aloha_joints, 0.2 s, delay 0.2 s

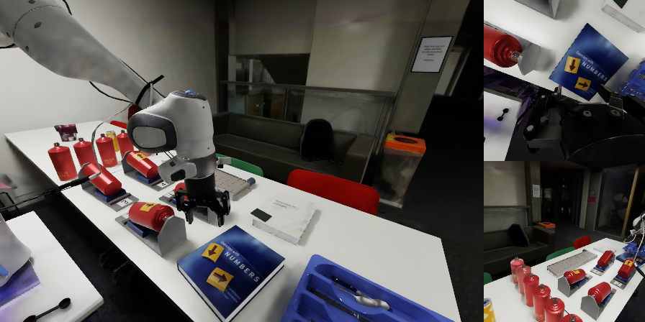R joints -26 17 -22 -120 10 139 97, 393 -442 181, 3 -5 -100, 48 -88 6, 81. Camera 107 -782 570, 72 56 -41, 62 -79 2
[-0.457, 0.297, -0.392, -2.102, 0.179, 2.423, 1.686, 0.93]

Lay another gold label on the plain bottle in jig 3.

[-0.562, 0.569, -0.412, -1.838, 0.327, 2.340, 1.849, 0.92]
